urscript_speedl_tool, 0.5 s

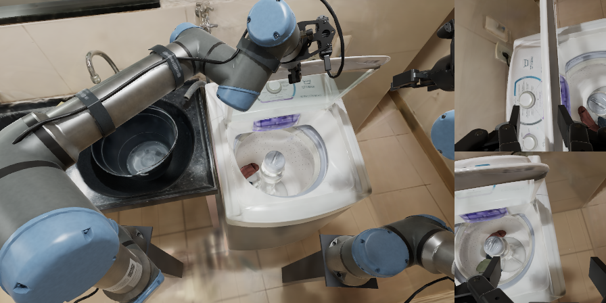R 462 490 456, 0 87 49, 100 1 -1, 88. L 186 494 552, 39 75 53, 14 52 -84, 40. Camera 925, -1 87 48, 100 1 0

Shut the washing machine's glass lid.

speedl(in_tool([0.000, 0.000, 0.000, 0.00, 0.00, 0.00]), a=5) # right
rq_move(0) # right
speedl(in_tool([0.009, 0.056, -0.016, 0.11, 0.00, 0.06]), a=5) # left
rq_move(22) # left
